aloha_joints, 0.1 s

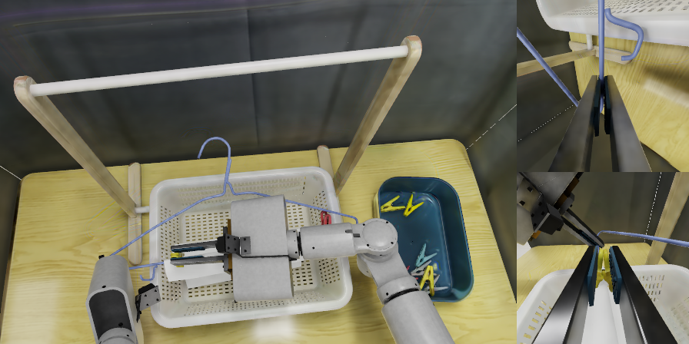R joints -56 103 91 -38 70 76 -105, 483 99 169, 1 98 -20, 100 -1 -2, 11. L joints -31 113 -143 114 101 72 -53, 470 202 136, 62 23 -75, -76 -4 -65, 3. Camera 360 -9 817, 37 -4 -93, -7 -100 2
[-0.546, 1.969, -2.497, 1.987, 1.770, 1.249, -0.923, 0.03, -0.980, 1.803, 1.590, -0.655, 1.225, 1.331, -1.824, 0.12]

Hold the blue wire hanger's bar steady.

[-0.546, 1.969, -2.497, 1.987, 1.770, 1.249, -0.923, 0.00, -0.980, 1.803, 1.590, -0.655, 1.225, 1.331, -1.824, 0.44]
